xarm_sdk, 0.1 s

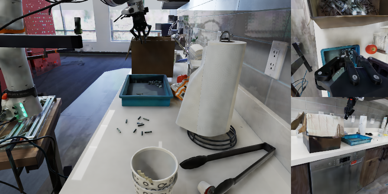R 657 143 261, 23 8 -97, 91 -36 19, 18. Camera 383 -968 380, 23 89 -39, 97 -25 0
arm.set_servo_cartesian([657.4, 143.5, 260.7, 169.2, -8.9, 70.2])
arm.set_gripper_position(170)

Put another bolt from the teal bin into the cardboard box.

arm.set_servo_cartesian([635.2, 107.7, 239.3, 170.2, -9.3, 71.6])
arm.set_gripper_position(157)
